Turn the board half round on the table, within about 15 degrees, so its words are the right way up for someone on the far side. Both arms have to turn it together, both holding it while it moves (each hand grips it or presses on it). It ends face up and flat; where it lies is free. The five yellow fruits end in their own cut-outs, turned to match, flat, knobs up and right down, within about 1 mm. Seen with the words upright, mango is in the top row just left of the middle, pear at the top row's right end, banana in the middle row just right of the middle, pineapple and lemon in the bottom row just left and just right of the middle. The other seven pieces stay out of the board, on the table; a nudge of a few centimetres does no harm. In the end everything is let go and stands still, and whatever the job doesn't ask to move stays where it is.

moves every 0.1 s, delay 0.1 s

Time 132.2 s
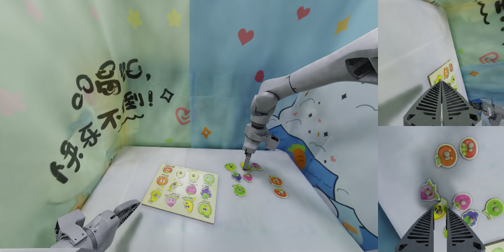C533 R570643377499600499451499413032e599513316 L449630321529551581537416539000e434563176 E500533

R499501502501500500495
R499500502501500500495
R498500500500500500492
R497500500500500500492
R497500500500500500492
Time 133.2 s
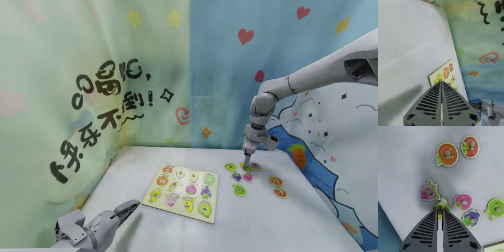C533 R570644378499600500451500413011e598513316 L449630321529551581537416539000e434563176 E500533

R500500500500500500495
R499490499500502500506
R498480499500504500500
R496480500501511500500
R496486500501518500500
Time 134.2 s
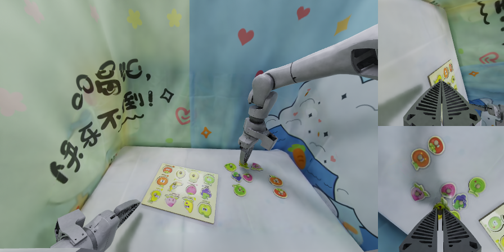C533 R565635376498600501421499439011e598511316 L449630321529551581537416539000e434563176 E500533

R492497493500520500500
R490497493500520499500
R491497495501520499500
R488497494501519499500
R487497493501519499500
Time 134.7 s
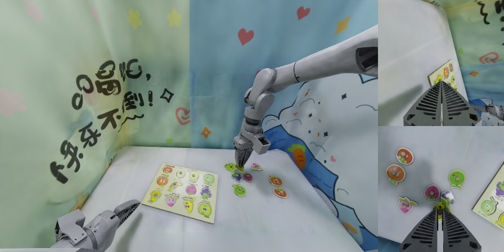C533 R559633371498600500404498471011e600510315 L449630321529551581537416539000e434563176 E500533

R486497493501520499500
R486497492501520499500
R485498491501520499500
R485499490501520499500
R485499489501520498500
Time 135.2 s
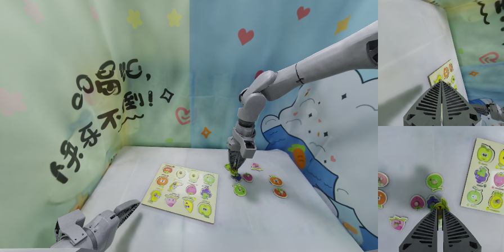C533 R550632366498600500400498506011e601505313 L449630321529551581537416539000e434563176 E500533

R484499489501520498500e503499498
R484500488501520499500e503501498
R481501487500520500500
R482501486500520499500
R480499487501520499500
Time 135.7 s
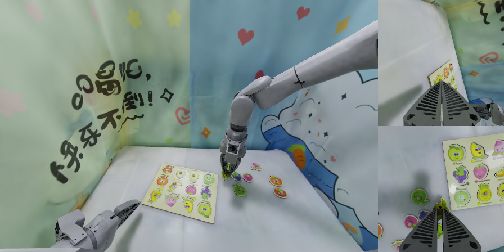C533 R541632359499600501409499540011e600504313 L449630321529551581537416539000e434563176 E500533

R481500487501520499500
R481500488501519499500
R480501487500519499500
R481502486500520499500e490510508
R481503486501520499500e490513509
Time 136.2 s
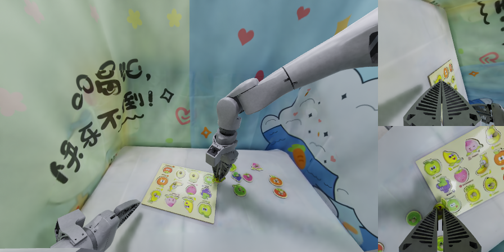C533 R530631352500600501428499569011e595504316 L449630321529551581537416539000e434563176 E500533

R483505484500520499500
R483505484500520499500
R483504485500520499500
R485504485500520499500
R485505486499520499500
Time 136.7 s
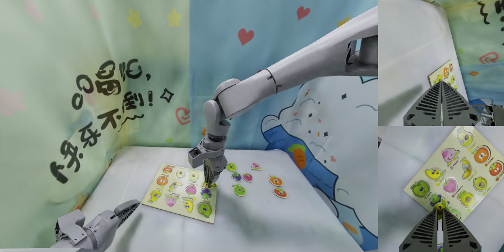C533 R520631344500600502457498590011e588511321 L449630321529551581537416539000e434563176 E500533

R486506486499519499500
R487506487500520498500
R489507486500520498500
R490508486499520498500e480528505
R491509486498520498500e482513504
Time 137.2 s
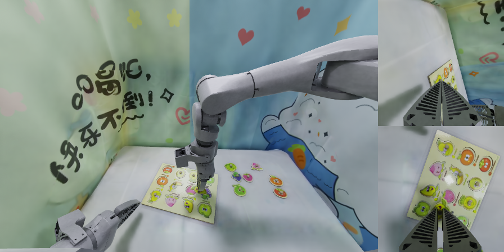C533 R511632337500600501492499600011e579524325 L449630321529551581537416539000e434563176 E500533

R487504493500520499500
R487503495501520499500
R489503497502520499500e488473502
R489501500502520499500e489471501
R488499504503519500500
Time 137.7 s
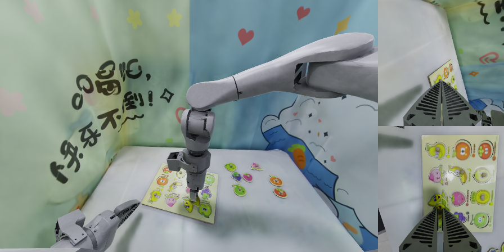C533 R505634328501600498527502596011e573523327 L449630321529551581537416539000e434563176 E500533

R491501503502519500500
R494503500501520499500
R496507499501516499500
R497509500502510499500
R499509499501506499500
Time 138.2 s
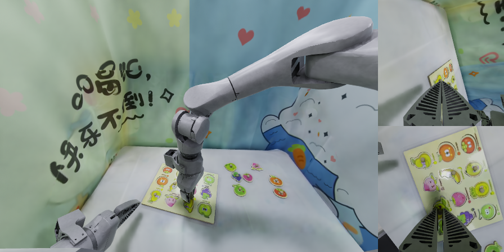C533 R500635327501600500556500583011e570517327 L449630321529551581537416539000e434563176 E500533

R501509498e494493500
R503509499e495492500
R502506502
R503504503
R503505503
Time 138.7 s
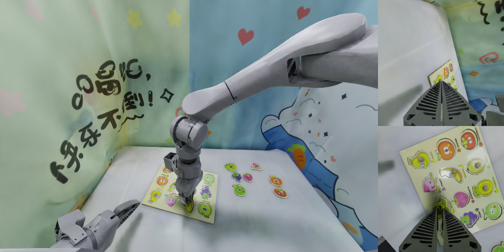C533 R500639326501600500559500581011e568516327 L449630321529551581537416539000e434563176 E500533

R503507502
R503507501
R503506500e497496500
R503505501e497495500
R502502504
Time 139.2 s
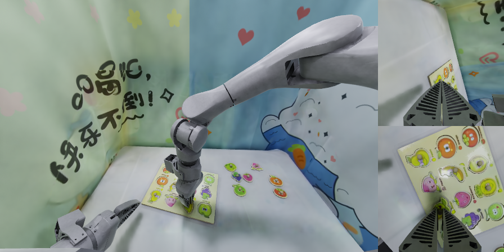C533 R500641326501600499559500581011e568516327 L449630321529551581537416539000e434563176 E500533

R503501504
R503501503
R503501503
R503501503
R502501502
hold
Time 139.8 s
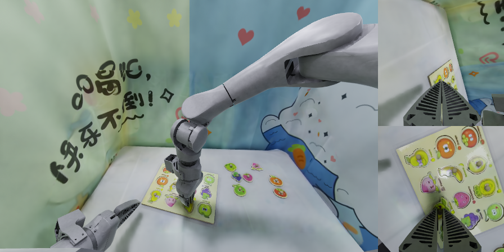C533 R500641326501600500559499581011e567516327 L449630321529551581537416539000e434563176 E500533

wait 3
R501501500
R501502500
hold
R501502499
R500502499
R500502499
R500503499
R500503499
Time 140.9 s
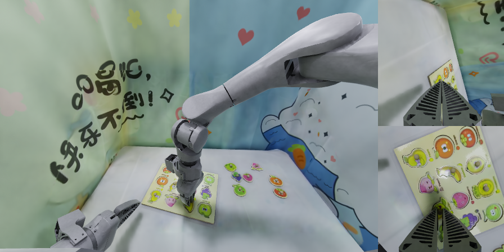C533 R500642327501600501559499581011e568516327 L449630321529551581537416539000e434563176 E500533

R500503498
R500503498
R500503498
R500502498
R500502498
R500502498
R500502498
R500502498
R500502498
R500502498
R500502498
R500502498
R500502498
R500502498
R500502498
R500500498
R500498498
R501498497
R501499496499499500500
R500500496
R500500497
R500501498
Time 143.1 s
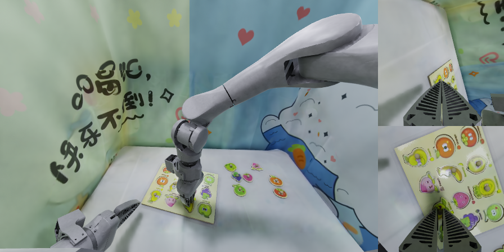C533 R500642327501600500559499581011e567516327 L449630321529551581537416539000e434563176 E500533

R500501498
R500502498
R500502498
R500502499
R499502499
R499503499
R499503499
R500502499
R500502499
R500502499
R500502499
R500502499
R500502499
R500502499
R500502499
R500502499
R500502499
R500502499
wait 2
R500500499
R500498499
R499499498
R499499497500499500500
R499500497
R499500498
R499501500
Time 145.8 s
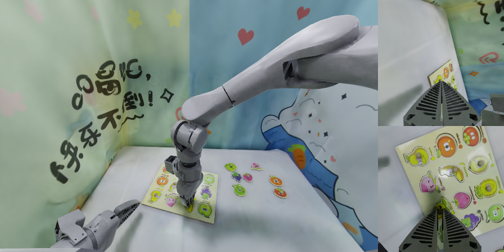C533 R500642326502600500558499581011e567517327 L449630321529551581537416539000e434563176 E500533

hold
R499502500
R499502500
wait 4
R500501500
hold
R499501500500500500517
R499500500500500500517
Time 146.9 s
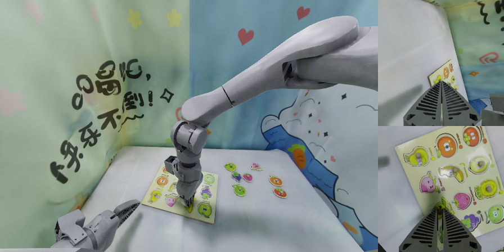C533 R500643327502600500558499582013e567517327 L449630321529551581537416539000e434563176 E500533

R500498500500500500518
R500497500500500500511
R500484500500500500508
R500471499
R505458506
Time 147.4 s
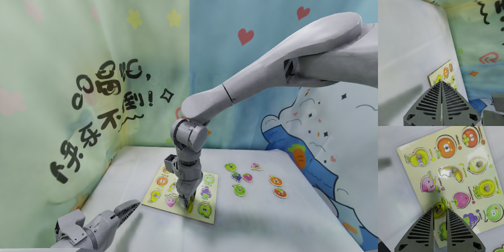C533 R500639326501600499558500582032e568515327 L449630321529551581537416539000e434563176 E500533

R511452511
R513466514
R512483512
R510493510
R508495509
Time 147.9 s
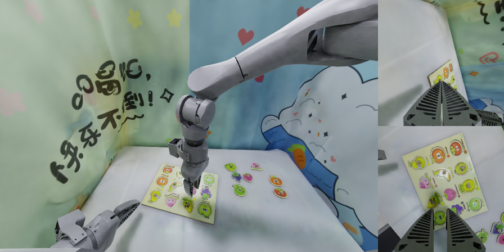C533 R505625331502600500558499582032e572505324 L449630321529551581537416539000e434563176 E500533

R507496507
R506496506
R505497506
R505497506
R505497505
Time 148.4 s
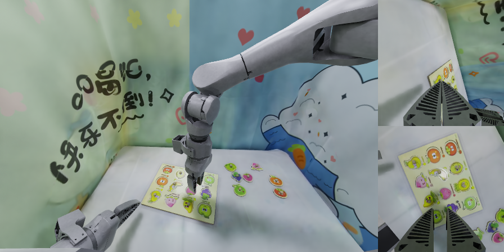C533 R508624333501600500558499582032e575505324 L449630321529551581537416539000e434563176 E500533

R505497505
R503498504
R502498502
R501498501
hold
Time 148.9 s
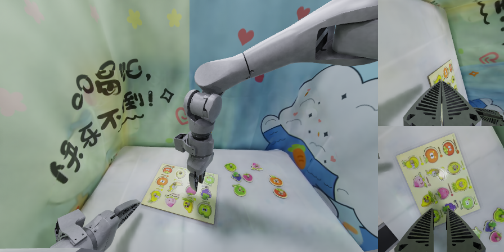C533 R509623335501600500558499582032e576505324 L449630321529551581537416539000e434563176 E500533

hold
hold
hold
hold
hold
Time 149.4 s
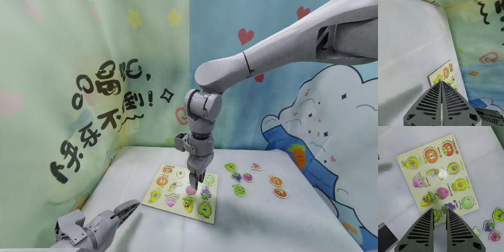C533 R509623335501600500558499582032e576505324 L449630321529551581537416539000e434563176 E500533

hold
hold
hold
hold
hold
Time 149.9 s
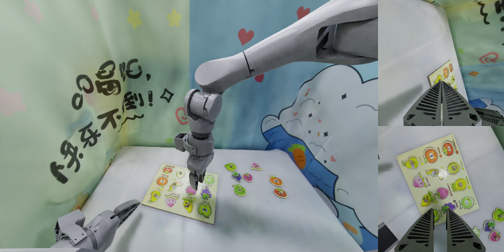C533 R509623335502600500558499582032e576505324 L449630321529551581537416539000e434563176 E500533

done
